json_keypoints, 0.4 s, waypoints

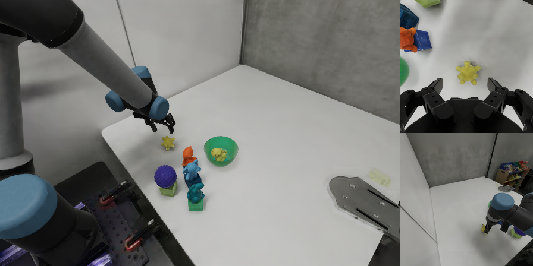R 456 243 117, 8 -15 -99, -47 87 -17, 85. Camera 162 -397 728, 45 57 -68, 75 -65 -5
{"arm": {"points": [445.9, 260.2, 235.1, 480.3, 197.0, 125.7, 431.4, 288.1, 108.0]}}

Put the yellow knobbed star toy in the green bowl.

{"arm": {"points": [447.2, 255.5, 151.3, 483.0, 192.3, 42.2, 431.6, 282.0, 24.0]}}
